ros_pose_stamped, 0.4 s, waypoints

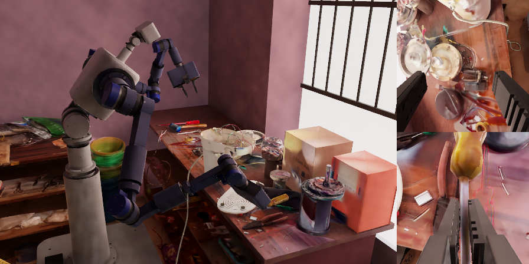R 431 -617 113, 60 13 -79, 21 -98 0, 6. L 445 124 371, 26 -42 -87, -93 13 -35, 49. Camera -243 -1652 849, 36 87 -34, 93 -38 0
right_pose: {position: {x: 0.4310, y: -0.6171, z: 0.1133}, orientation: {x: -0.941, y: -0.103, z: -0.320, w: 0.033}}
right_gripper: {position: 0.0060}
left_pose: {position: {x: 0.4453, y: 0.1239, z: 0.3710}, orientation: {x: 0.608, y: -0.752, z: 0.254, w: 0.029}}
left_gripper: {position: 0.0486}

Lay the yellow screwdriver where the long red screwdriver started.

right_pose: {position: {x: 0.4421, y: -0.6505, z: 0.0467}, orientation: {x: -0.943, y: -0.101, z: -0.316, w: 0.032}}
right_gripper: {position: 0.0000}
left_pose: {position: {x: 0.4455, y: 0.1243, z: 0.3707}, orientation: {x: 0.611, y: -0.750, z: 0.253, w: 0.028}}
left_gripper: {position: 0.0496}
